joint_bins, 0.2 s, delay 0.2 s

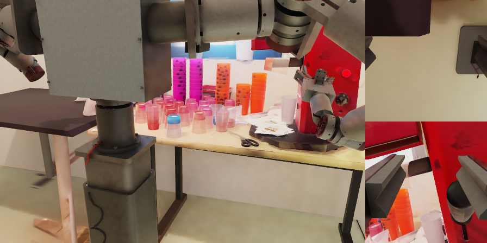R joints 49 -53 -83 -102 58 -46 -4, 391 -510 326, 96 6 28, 12 -97 -19, 46. L joints 36 47 -64 -114 -80 130 -69, 308 471 184, -3 1 -100, 0 -100 -1, 82. Camera -682 -428 456, 89 33 -30, 34 -94 -1

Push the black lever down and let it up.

134 129 130 132 128 133 126 85 128 128 128 128 128 128 128 253
